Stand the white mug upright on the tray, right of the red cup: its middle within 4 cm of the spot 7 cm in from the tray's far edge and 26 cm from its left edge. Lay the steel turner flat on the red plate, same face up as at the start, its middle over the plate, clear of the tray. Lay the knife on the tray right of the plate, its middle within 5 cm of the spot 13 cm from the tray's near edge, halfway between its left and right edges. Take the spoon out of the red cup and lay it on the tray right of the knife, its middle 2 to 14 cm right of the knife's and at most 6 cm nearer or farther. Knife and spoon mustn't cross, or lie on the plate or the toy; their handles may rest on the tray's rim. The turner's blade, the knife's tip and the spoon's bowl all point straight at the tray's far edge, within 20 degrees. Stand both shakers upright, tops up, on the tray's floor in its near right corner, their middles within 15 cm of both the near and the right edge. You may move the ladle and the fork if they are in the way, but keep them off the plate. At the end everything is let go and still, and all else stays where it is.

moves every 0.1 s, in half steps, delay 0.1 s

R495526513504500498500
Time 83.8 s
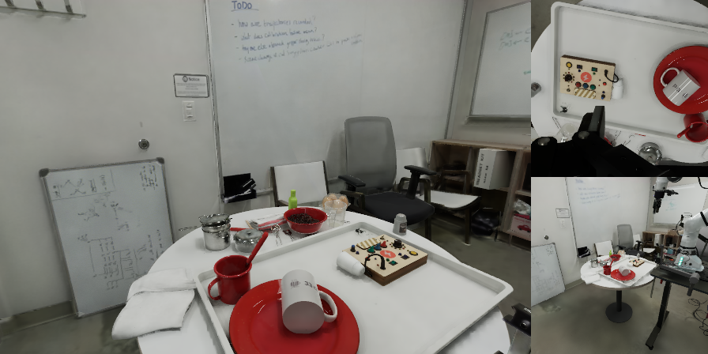C515 R579467334502599517419511442085e653422232

R488552529506500500500
R483576542510498498500
R487564536507500497500
R487568540509500496500
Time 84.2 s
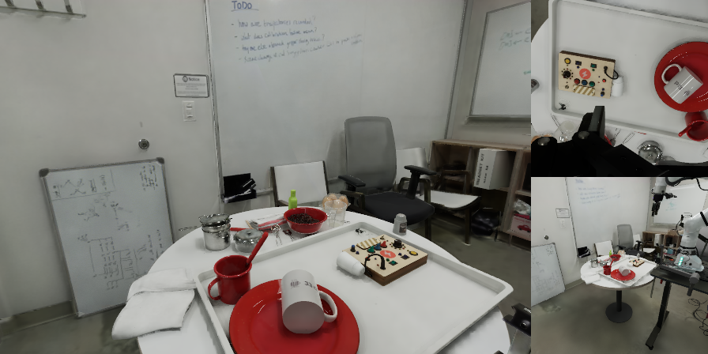C515 R578475337501598519420512442085e653421232

R485568547511500495500
R484576555513500495500
R488560544510502494500
R489564546510502494500
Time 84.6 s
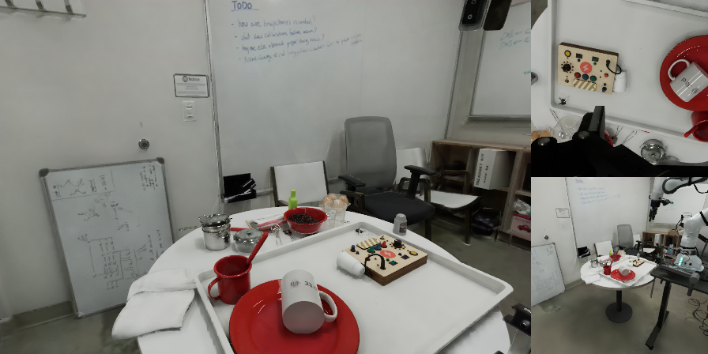C515 R576484341502597522421515441085e651419234

R487568551513502495500
R485578556514502496500
R489562546511502495500
R489566546509502496500
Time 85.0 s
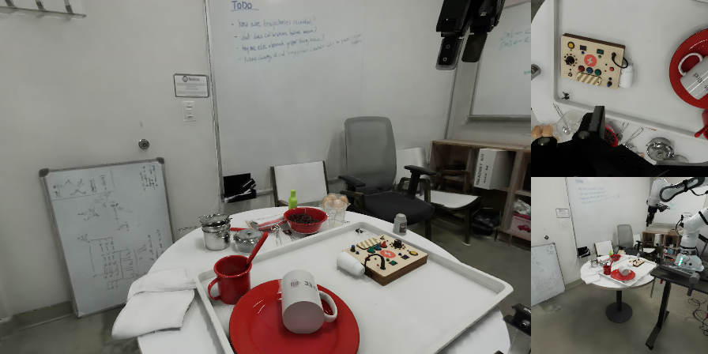C515 R573495348503596527421519442085e647416237

R486568549511502495500
R482578555513500495500
R486564545508500494500
R486568545508500494500
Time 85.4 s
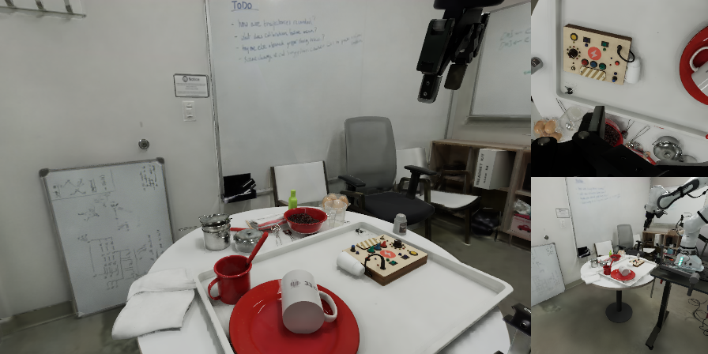C515 R572504353504595532422523442085e641412242

R483572548509502496500
R481582553512502497500
R485566541507502497500
R483572542507500497479
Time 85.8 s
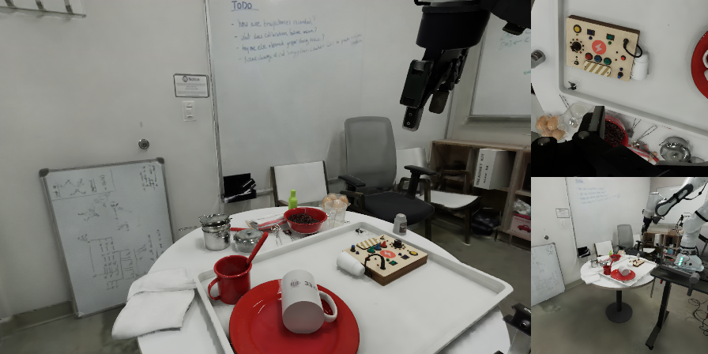C515 R570514358506593536422527444085e633408249

R480574545508500499479
R478584551510500498481
R481570538506500500491
R480574539504500500500
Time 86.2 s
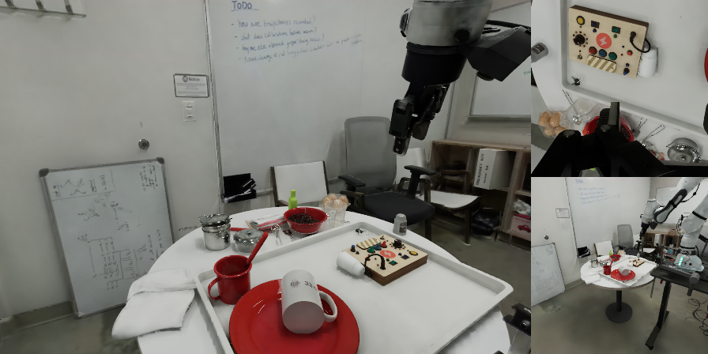C515 R569524364508591541423531445063e624405258

R475576543506500500500
R472582551508500499500
R470566541
R464570543500500506500
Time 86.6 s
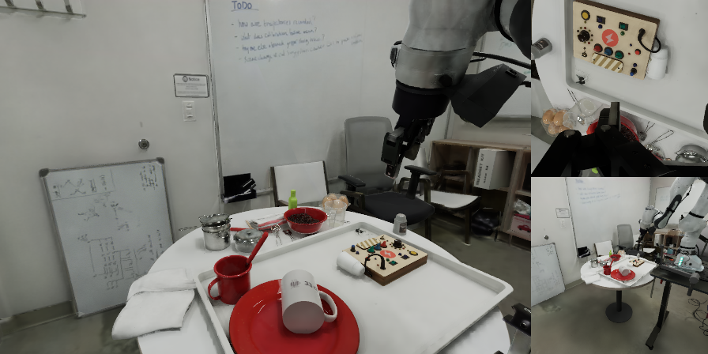C515 R568534368510588546424537446063e615403270

R461574547502500506500
R459584552505500507500
R463568542501502508500
R461572547500502506500
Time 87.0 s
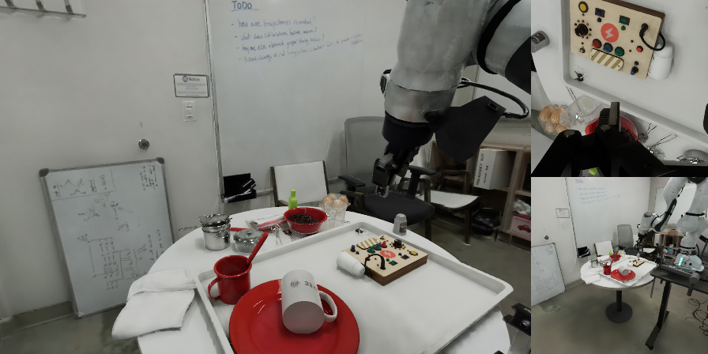C515 R566544373510586549425539446063e614404288

R462576553502502506500
R460586556506502504500
R467572544
R466580543502502504500
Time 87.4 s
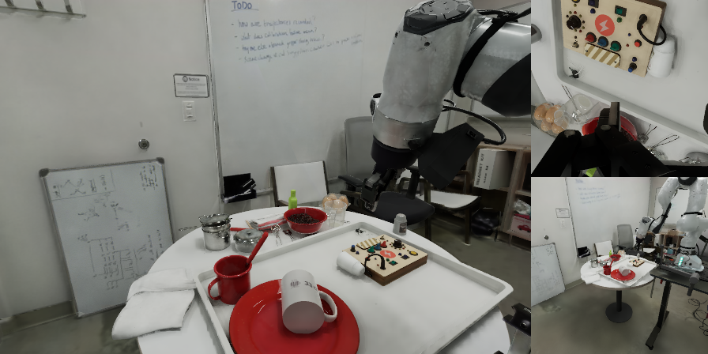C515 R563553378510585552425540447063e617408308

R467584546505502502500
R468592553509500501500e489578624
R472576542e486566597
R472582542504500500500
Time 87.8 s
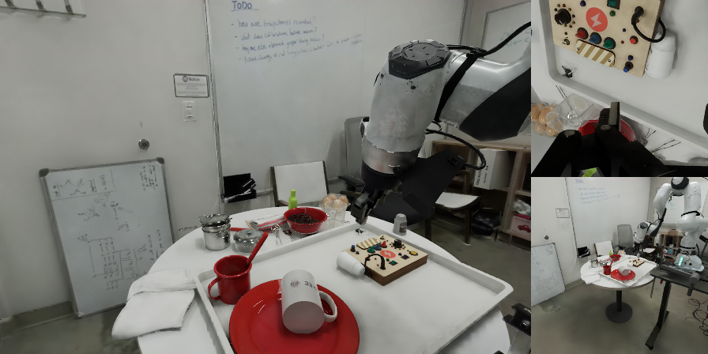C515 R561563383510584554425542448063e618416323

R472584547506500500500
R472590553511500500500
R475574543507500501500
R475582543507500501500
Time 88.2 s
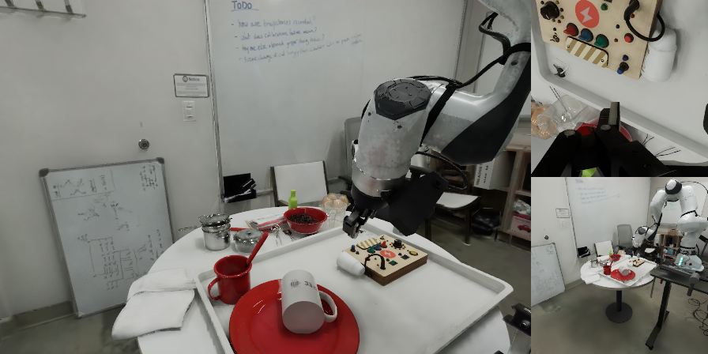C515 R559573388510582557426544449063e616425333

R477584549509500501500
R477590553511500500500
R478572542508502499500
R482570540506502500500
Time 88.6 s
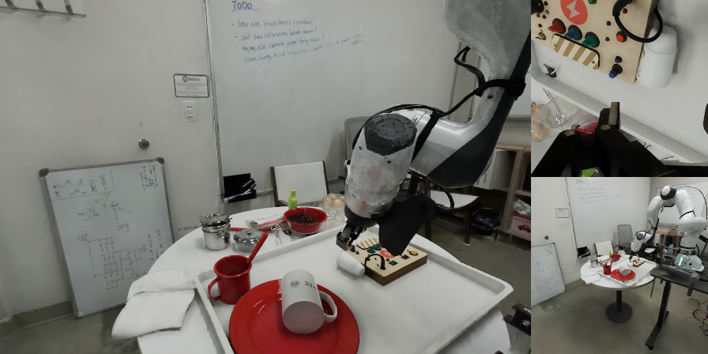C515 R557582392510580559427546450063e614433341

R488562538
R491556541
R495548535
R496542532
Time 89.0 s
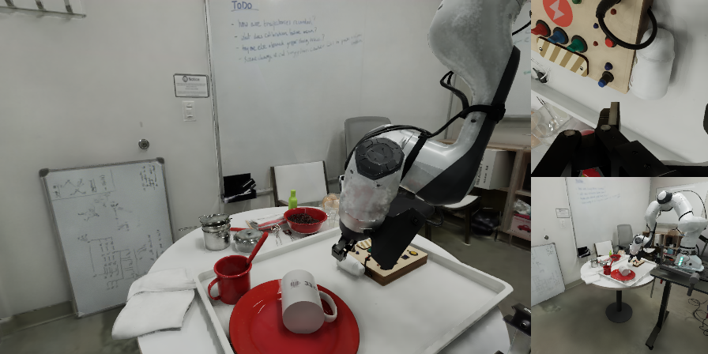C515 R557590396511579560427547451063e613441346

R496536528
R498530527
R497528525
R499526524
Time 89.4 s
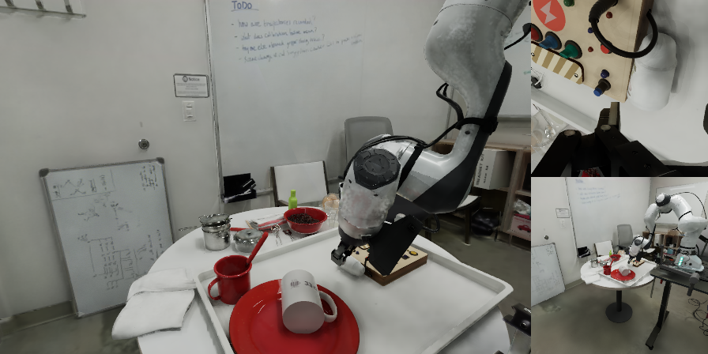C515 R557595398511580560427547451063e613445349

R499524522
R499524522
R497518519
R496514517
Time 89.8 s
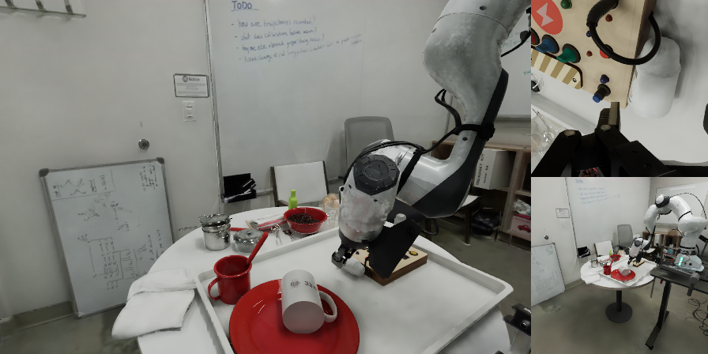C515 R558597399511580560427547451063e613447350

R495510513
R495506513
R495506513
R496506510
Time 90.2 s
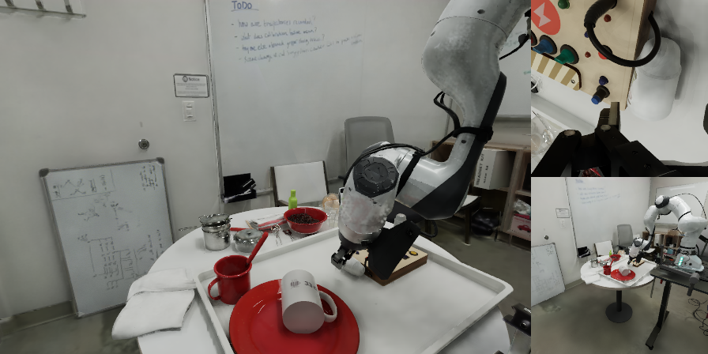C515 R558598400511579560426547451063e613448350

R497504508
R499502503
hold
hold
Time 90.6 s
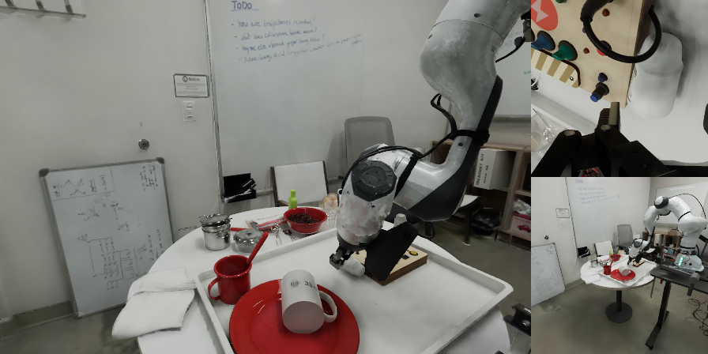C515 R557599401511578561426547452063e612449351

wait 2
R504510505
R505520511502502499500
R508528514
R506534515
R506536515
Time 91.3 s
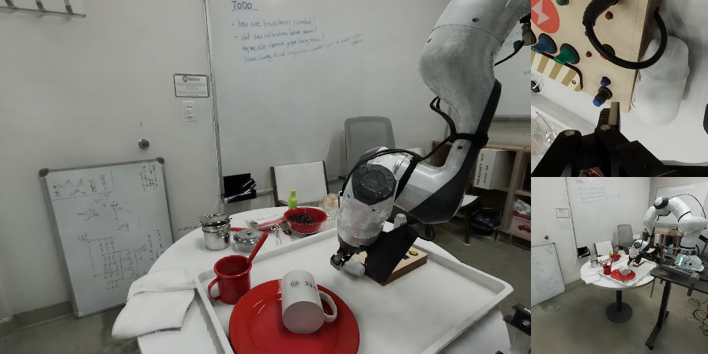C515 R558601403511578562426548453063e612452352

R504536516
R504528514
R500522511
R498514505
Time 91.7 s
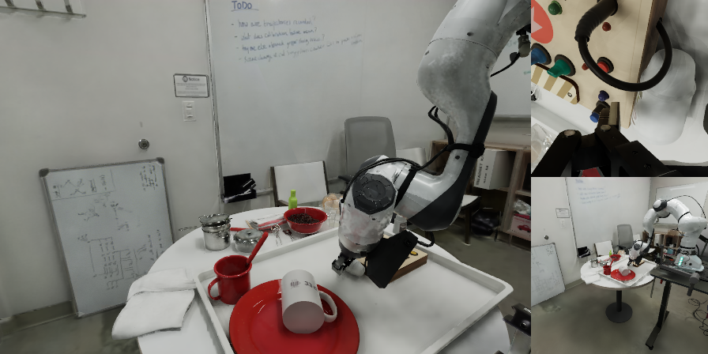C515 R560605405512578562426549453063e612455353

R495508504
R496504502
R496502502
R496502502498500501460
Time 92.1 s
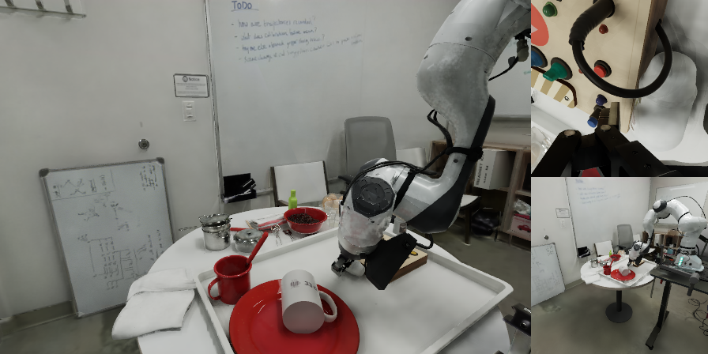C515 R560606405512578562426548453063e612456353

R497502499498500501460
R497502499498500501460
R497502499498500501460
R497502499498500501460
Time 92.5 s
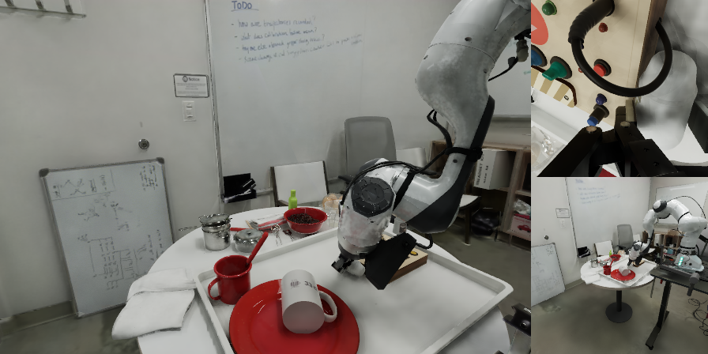C515 R560606405512578562426548453041e612456353

R499502498498500501460
R499502498498500501460
R499502498498500501460
hold
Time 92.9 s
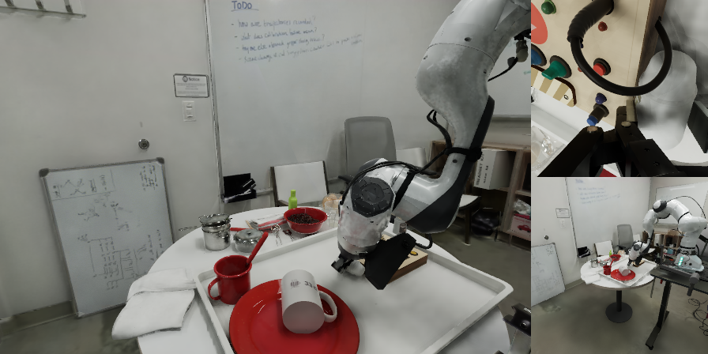C515 R559606406511578562426548453041e612456353

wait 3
R500484500
R499466503
R499434503
R502404504
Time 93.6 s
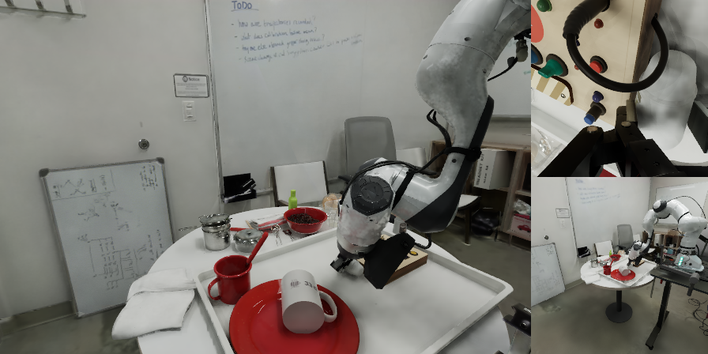C515 R558606406511578561425547453041e612454353

R505374502
R513354495
R521382487502498495490
R525416483501496493490
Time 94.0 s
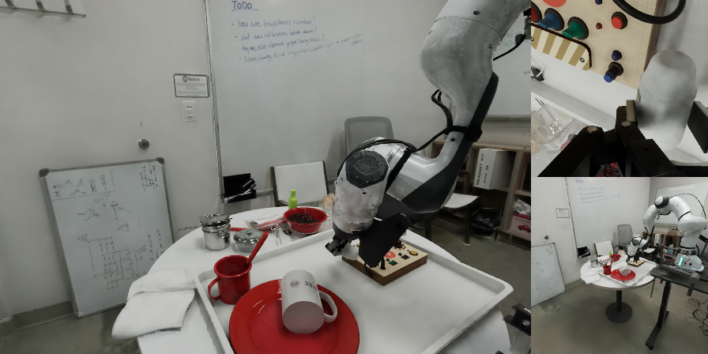C515 R556591408509579561424545454041e613447350

R528452479501498493490
R526474480499498492490
R522482484498498494490
R519482488500500494490
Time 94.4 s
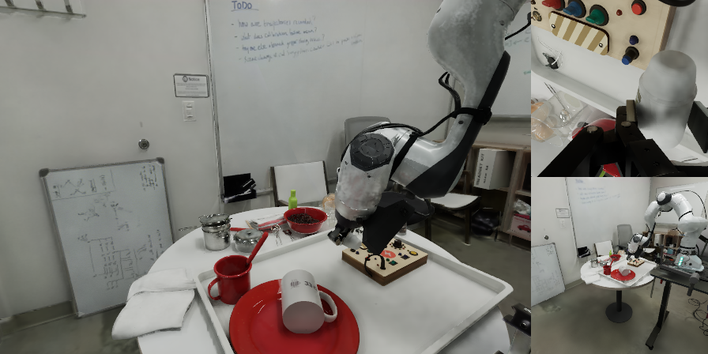C515 R557588407510578561425546453041e614441347

R516480491
R511482495
R506486500
R503492501
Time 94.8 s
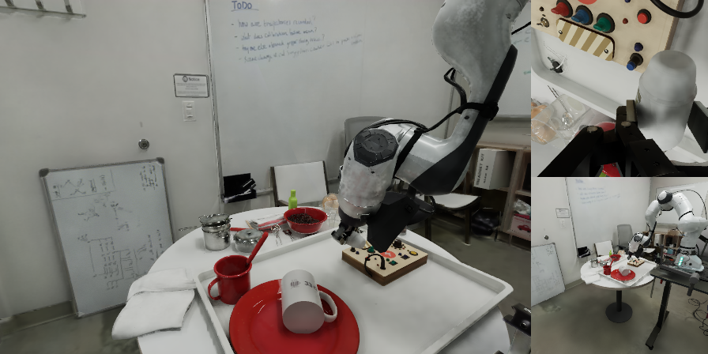C515 R559585405511579561426547452041e615439346

hold
hold
R499506503
R499506503
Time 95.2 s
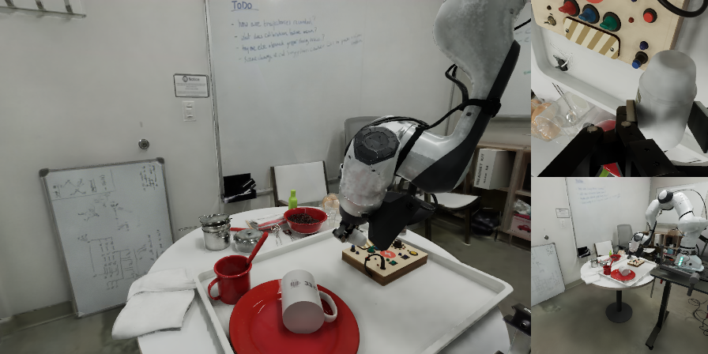C515 R559584405512578562426548453041e615439345

R498506501
R498506501
R496506502
R496506502
R496506502
R496506502
R496506502
R496504502
R497504503
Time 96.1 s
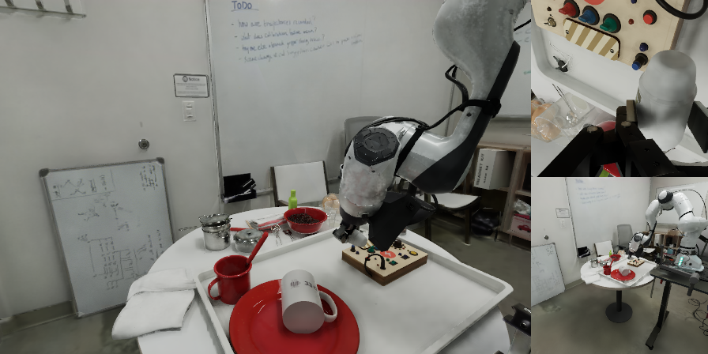C515 R559585405512578561426548453041e615439345

R498502505
R498500505
R497500503
hold
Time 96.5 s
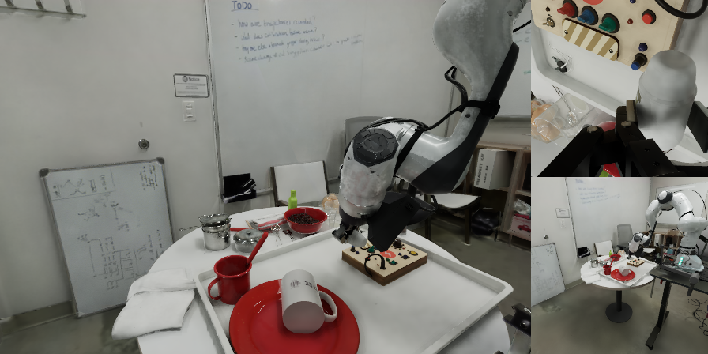C515 R559585406512578562426548453041e615439345

hold
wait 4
R520492490489496489490
R537484480478492479490
R553476471470490469490
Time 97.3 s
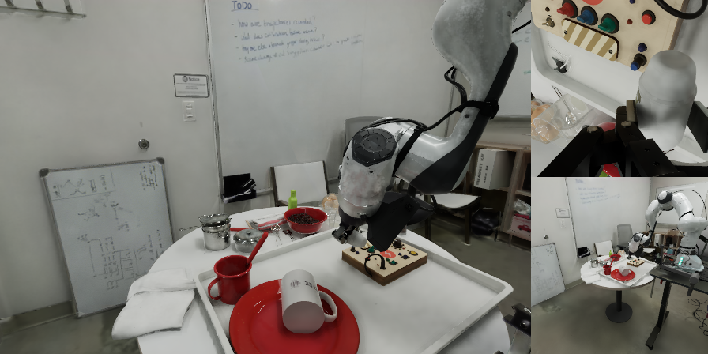C515 R560586404515580559428549451041e615439345

R559464469466488466490
R563456465465486467490
R568454461464484465490
R570456455464484465490
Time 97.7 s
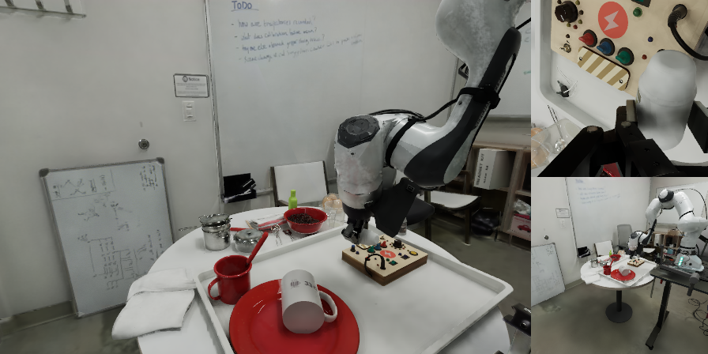C515 R568583401527585545440552439041e616436343

R574456454464484465490
R575462451463486464490
R573466452463486464490
R573472452465486463490
